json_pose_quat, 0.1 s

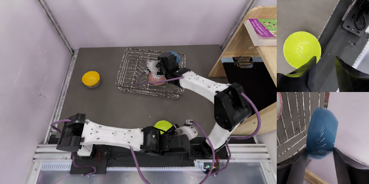R 470 -138 179, 85 4 -53, 53 0 85, 50. L 39 -119 136, 38 -57 -73, -87 -50 -6, 35. Camera -110 20 854, 49 3 -87, 0 -100 -4
{"right": {"position": [0.470, -0.138, 0.179], "rotation": [0.331, 0.613, 0.624, 0.355], "gripper": 0.050}, "left": {"position": [0.039, -0.119, 0.136], "rotation": [0.158, 0.798, -0.477, 0.332], "gripper": 0.035}}

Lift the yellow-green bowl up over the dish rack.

{"right": {"position": [0.477, -0.144, 0.179], "rotation": [0.348, 0.611, 0.619, 0.350], "gripper": 0.009}, "left": {"position": [0.047, -0.114, 0.112], "rotation": [0.089, 0.785, -0.501, 0.354]}}
